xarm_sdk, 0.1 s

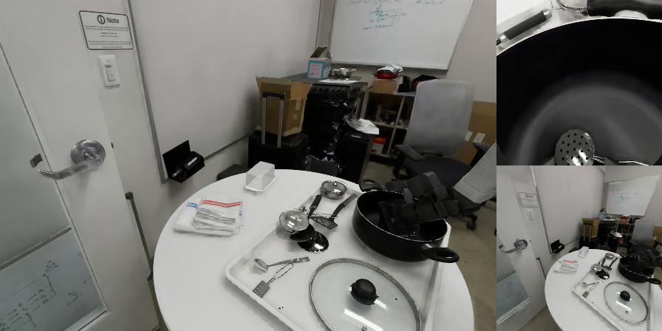R 448 -148 27, 65 -21 -73, -43 -89 -13, 57. Camera 346 590 579, 62 -64 -46, -71 -70 1
arm.set_servo_cartesian([448.4, -148.2, 27.3, -170.1, -41.9, -32.6])
arm.set_gripper_position(655)

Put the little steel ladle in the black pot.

arm.set_servo_cartesian([451.2, -149.1, 101.8, -169.7, -42.4, -32.5])
arm.set_gripper_position(668)
